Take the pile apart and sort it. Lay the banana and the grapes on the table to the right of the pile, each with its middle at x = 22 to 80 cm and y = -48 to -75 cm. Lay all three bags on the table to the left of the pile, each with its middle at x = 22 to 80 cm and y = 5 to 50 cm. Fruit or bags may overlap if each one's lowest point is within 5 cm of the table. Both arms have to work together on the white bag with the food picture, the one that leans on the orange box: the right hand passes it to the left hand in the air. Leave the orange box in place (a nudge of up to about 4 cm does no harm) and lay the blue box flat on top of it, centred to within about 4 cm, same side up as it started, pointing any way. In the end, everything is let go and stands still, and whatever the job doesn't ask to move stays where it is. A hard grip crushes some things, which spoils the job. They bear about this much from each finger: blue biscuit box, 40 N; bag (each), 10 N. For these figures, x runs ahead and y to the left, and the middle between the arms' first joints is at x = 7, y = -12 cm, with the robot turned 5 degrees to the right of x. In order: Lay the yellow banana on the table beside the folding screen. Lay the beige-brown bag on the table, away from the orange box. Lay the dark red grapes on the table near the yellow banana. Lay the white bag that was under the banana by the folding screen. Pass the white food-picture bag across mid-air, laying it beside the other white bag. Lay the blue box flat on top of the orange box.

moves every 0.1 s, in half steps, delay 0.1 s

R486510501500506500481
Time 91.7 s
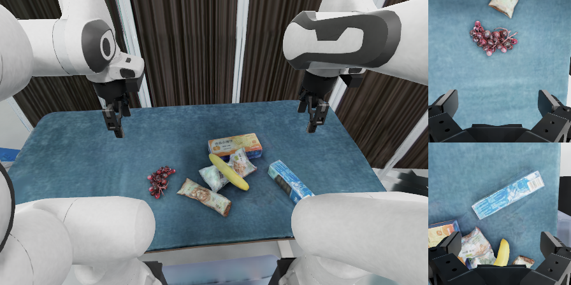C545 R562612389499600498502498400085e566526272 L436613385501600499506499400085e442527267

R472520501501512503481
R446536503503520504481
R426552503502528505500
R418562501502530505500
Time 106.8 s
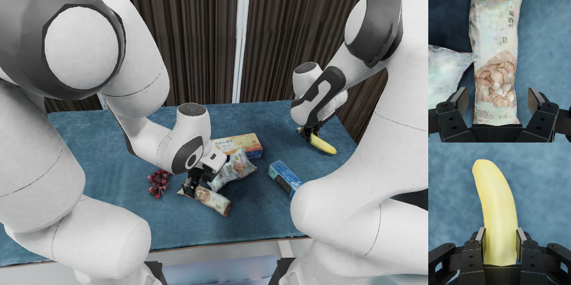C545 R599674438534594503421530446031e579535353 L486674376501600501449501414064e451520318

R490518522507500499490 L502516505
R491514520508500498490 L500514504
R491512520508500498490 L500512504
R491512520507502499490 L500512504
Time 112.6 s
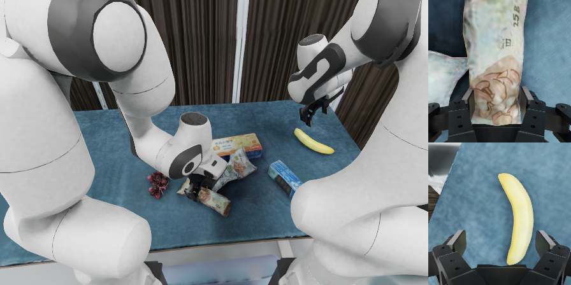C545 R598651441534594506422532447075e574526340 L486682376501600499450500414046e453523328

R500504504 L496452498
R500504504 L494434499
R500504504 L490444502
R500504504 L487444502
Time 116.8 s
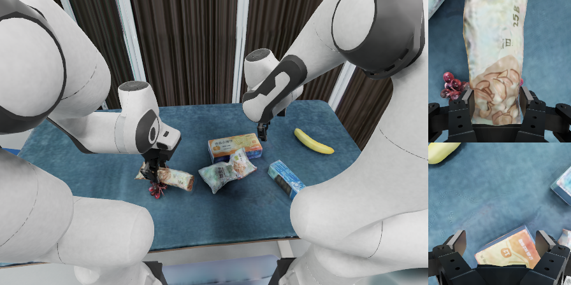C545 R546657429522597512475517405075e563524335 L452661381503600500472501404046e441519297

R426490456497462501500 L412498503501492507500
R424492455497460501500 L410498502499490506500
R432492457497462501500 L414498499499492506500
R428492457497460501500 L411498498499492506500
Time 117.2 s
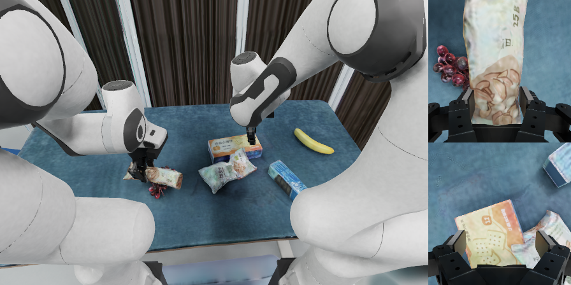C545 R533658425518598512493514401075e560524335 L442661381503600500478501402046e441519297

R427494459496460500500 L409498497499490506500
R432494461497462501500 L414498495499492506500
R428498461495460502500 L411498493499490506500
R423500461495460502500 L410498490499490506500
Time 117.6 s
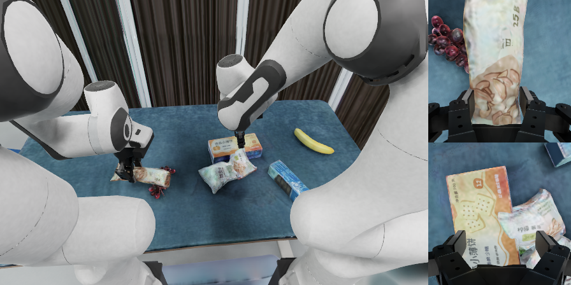C545 R521658420515598512511511401075e558524334 L433661381503600501484501401046e440519296

R428502466495462502500 L414496490499492506500
R422504467495462502500 L411496489498492508500
R417506469494460503500 L408496489498490508500
R421508474494462503500 L413496490498490508500
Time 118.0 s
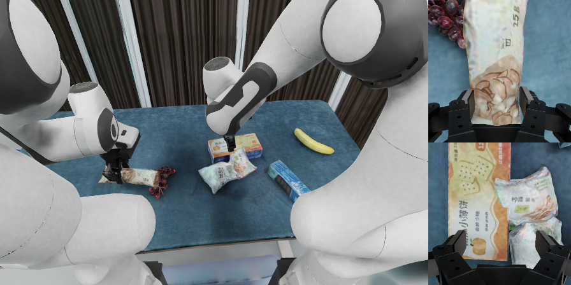C545 R509658415512598513528509404075e556524333 L423661379503600501490501401046e439519296

R417512474492460502500 L409496488497490505500
R412514473491460504500 L407496487497490505500
R418514474490462502500 L409496488497492505500
R414514474490462502500 L406496484496492507500
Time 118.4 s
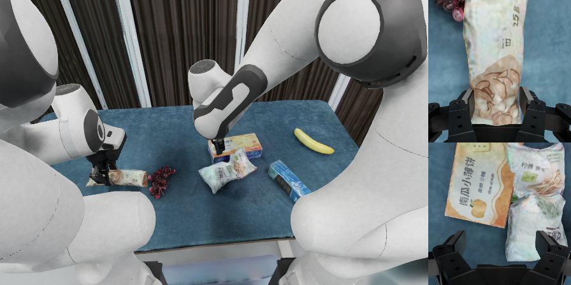C545 R495658410508599512547507412075e554525336 L412661377503600502497502400046e439519296

R412514473490460502500 L406498481494492506500
R419512477490462502500 L410500481494492506500
R416514475490460502500 L408504478494492506500
R416514475490458502500 L407508475492490507500
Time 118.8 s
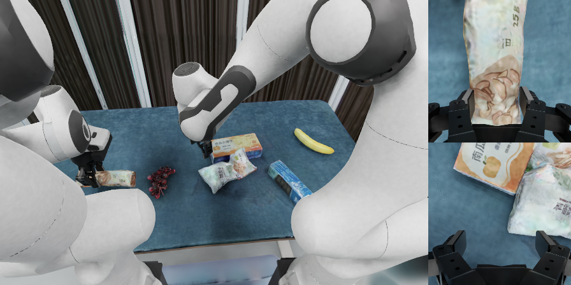C545 R484659407505599509560505420075e552527340 L404660375503600503502503400046e438519295

R419512477491460500500 L409512474492492507500
R417512478491460500500 L413530476492492507500
R412512478493458501500 L417546478490494506500
R419512482493460501500 L422556481490494506500
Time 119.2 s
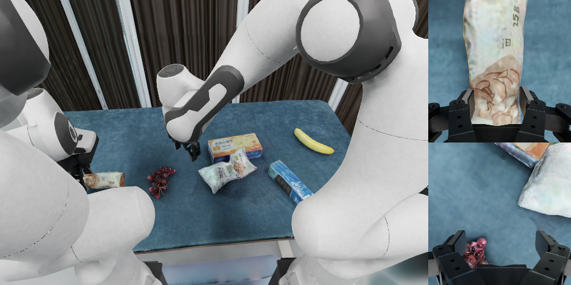C545 R470660402502600505575502434075e549530345 L395660371503600504509504400046e437519297

R417518481494460499500 L431570486490498506500
R416522480496458500500 L439580490492498507500
R419522482496460500500 L449580493493500505500
R432538486496466500500 L459572496492500502500
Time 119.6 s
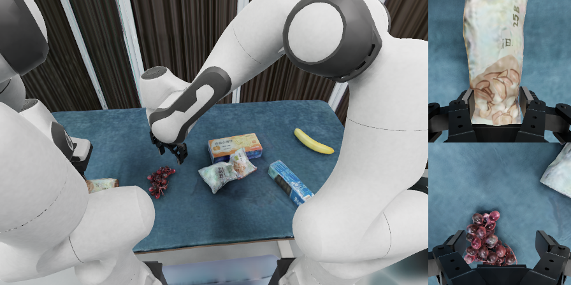C545 R459661398500600502584501446075e545534350 L391667369502600503510503401046e433519304

R451548494498474499500 L468562501492500502500
R466554500498478499500 L471550507494500503500
R478554504500482500500 L475542509495502504500
R481546506500484500500 L477538508
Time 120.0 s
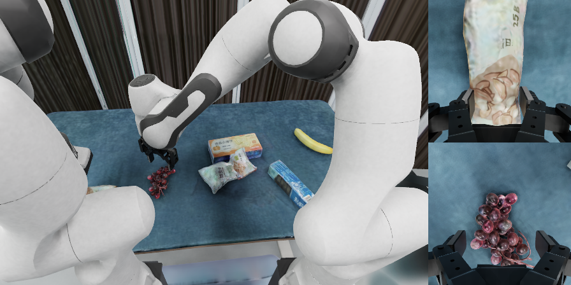C545 R451668395500600499590500456075e541540356 L389674368501600502511502401046e429520314

R485532508503488499500 L480532507
R488524510504490500500 L480530507
R490520510506490501500 L482528508
R494520511506492501500 L481528510
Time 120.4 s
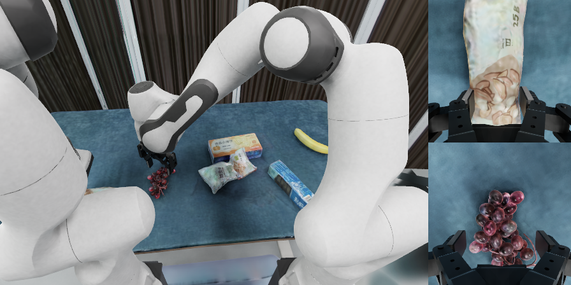C545 R450672395500600497591499458075e540543359 L388676368501600502511502401046e428521317

R494522511506492501500 L483528511
R494524511506494501500 L484530509
R493522510506494501500 L485528510
R493516510505494503500 L485526510
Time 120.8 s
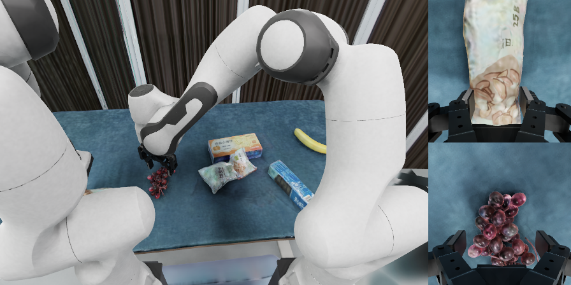C545 R450675395501600498591498459075e539544360 L388677368501600502511502401046e428521319

R494510508505494503500 L485524510
R494506508506496501500 L485520510
R495504509506496501500 L485520510
R495502509506496501500 L485520510
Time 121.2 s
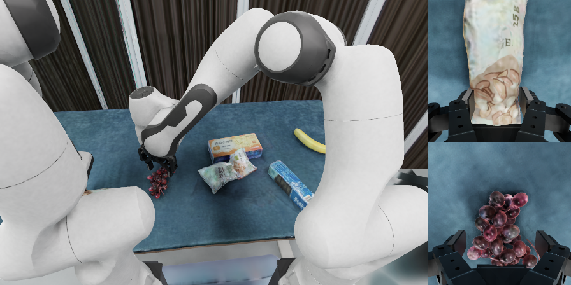C545 R449676395500600498592499460075e538545360 L388678368501600502511502401046e427521320

R496502507 L486520509
R497502505 L490518502
L495514497
L496506495
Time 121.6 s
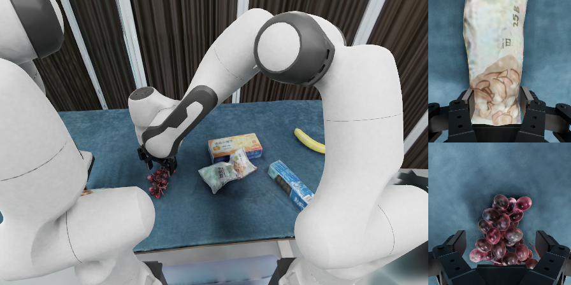C545 R449676396500600500592500462075e538545360 L386680370500600500510500400046e426523324

L498500495
L499494497
L501492498
L501492498
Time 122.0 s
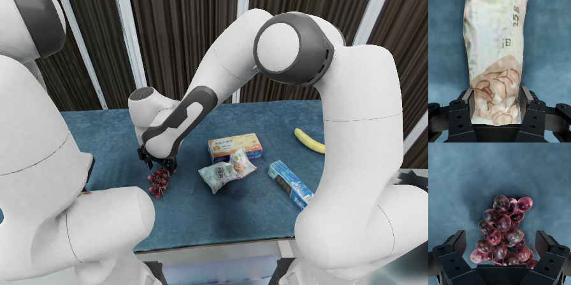C545 R449676396500600500592500461075e538545360 L386681369500600499510499400046e425523326

L503492499
L503492499
L503492499
L504492500
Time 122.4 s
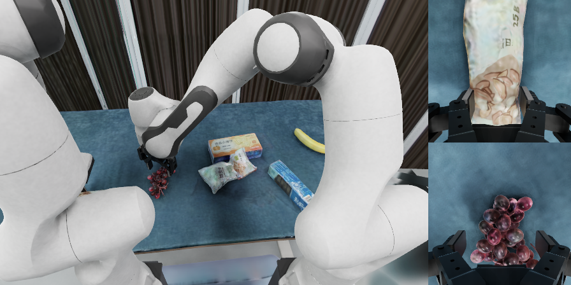C545 R449676397500600500592500461075e538545360 L386681369500600500510500401046e425523326

L504494500
L505496498
L506498494
L506500494
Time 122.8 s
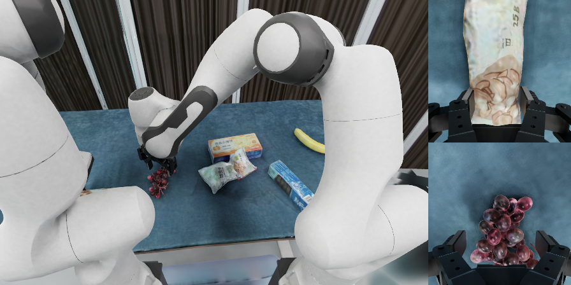C545 R449676397500600500592500461075e538545360 L385680370499600501510501401046e426523325

L504500493
L502500496
hold
hold
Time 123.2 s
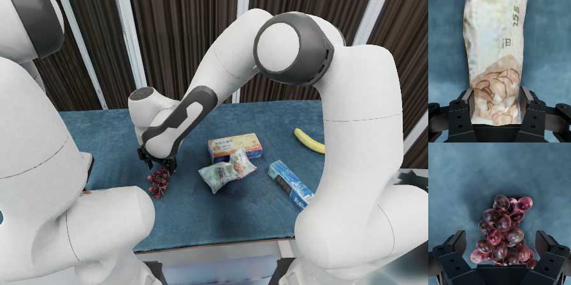C545 R449676397500600500592500461075e538545360 L386680369500600500510500401046e426523325

hold
R498508499 L500500500498500499527
R497516501 L499500502498500499527
R496526503 L497500501500500500525
R495532502 L496500503500500500513
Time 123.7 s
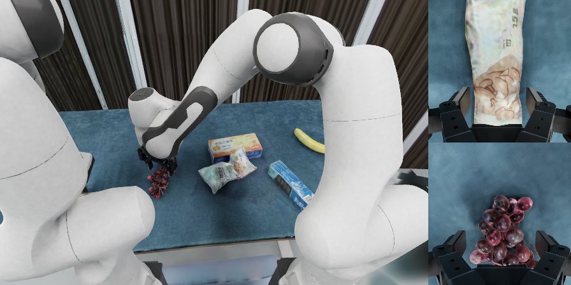C545 R449677396500600500592500461075e537546361 L386680369500600500510500401066e426523324

R495532502 L496486503
R495530502 L497472501
R496520503 L497444501
R495510504 L495418502
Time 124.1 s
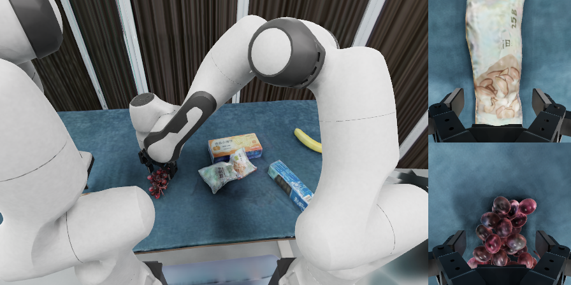C545 R449681396500600500592500461075e536548362 L387678369501600500508500400073e427522321

R495504504 L496418503
R495500504 L497410501502494501500
R496500503 L498406499502494501500
L499422497501494503500
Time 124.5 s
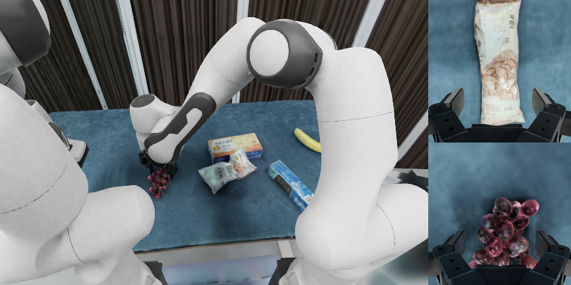C545 R449682397500600500592500461075e536549363 L386665369502600500508499400073e432519306

L498434499501494503500
L500446500500494504500
R500500500500500500460 L500468500498496504500
R500500500500500500460 L500484500498496504500
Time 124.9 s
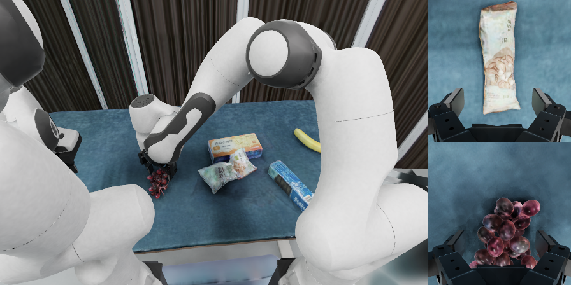C545 R448682397500600500592500461075e536549363 L386656369502600501509501400073e437519295

R500500500500500500460 L499494502498496504500
R500500500500500500462 L497502501495496504500
R501500498500500500477 L498504499495496504500
R503500499500500500476 L498504499495496504500
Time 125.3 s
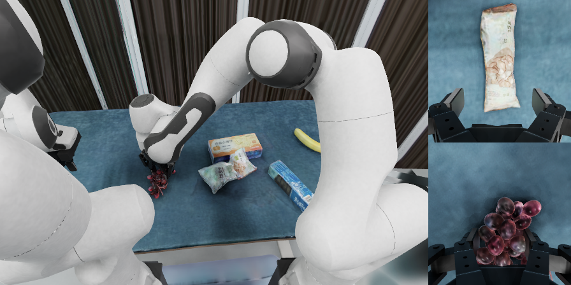C545 R448682397500600500592500461046e535549363 L386655369502600501509501400073e438519293

R501500498500500500476
hold
hold
L497504501
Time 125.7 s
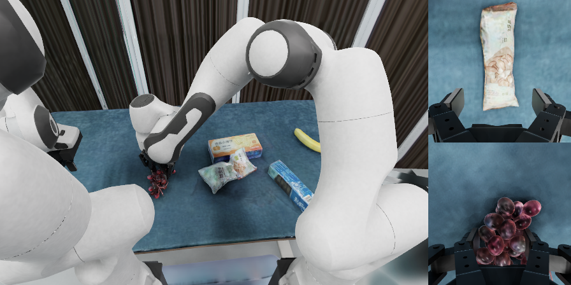C545 R448682397500600500592500461046e535549363 L386655369500600500510500401073e438519293

L497504501
R503488499
R503476499
R503454499
R503430499
R505432498
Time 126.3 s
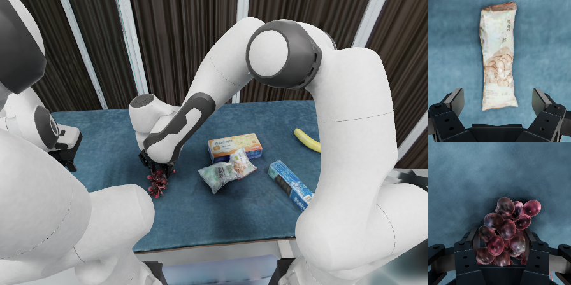C545 R447682397499600500592501461046e536549362 L386655369500600500510500401073e438519293

R510422498
R516424495 L498498504
R519428494
R522434493495496497490
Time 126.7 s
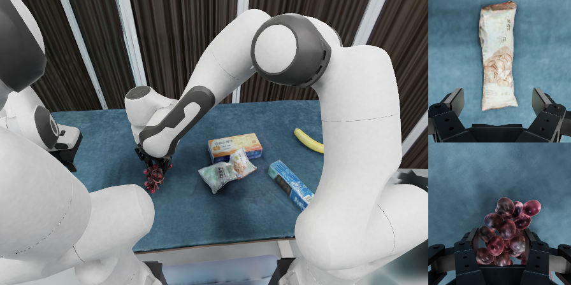C545 R446674398498600502592502460046e537546360 L386655369500600499510499401073e437519294

R523442492495496497490
R524452490495496497490
R524458490495496497490
R523460487495494497490
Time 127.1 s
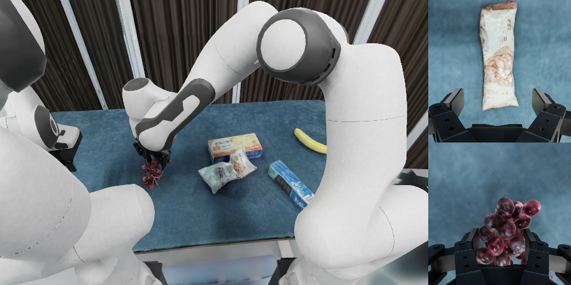C545 R446669398498600502591502459046e538543358 L386655369500600499510499401073e437519294

R523458487495494497490
R523456487496494495490
R523458487497496496490
R522462489497496496490
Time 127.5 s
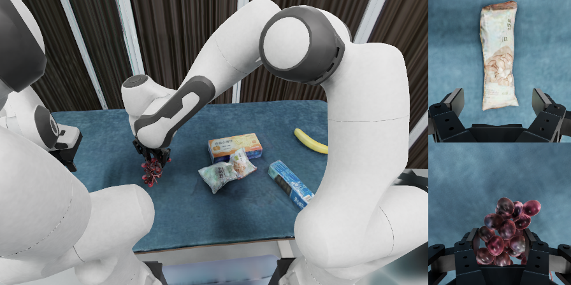C545 R446667398499600501591502460046e539542357 L386655369500600499510499401073e437519294

R522468489496496498490
R523474487495496497490
R523476487495496497490
R523478487495494497490
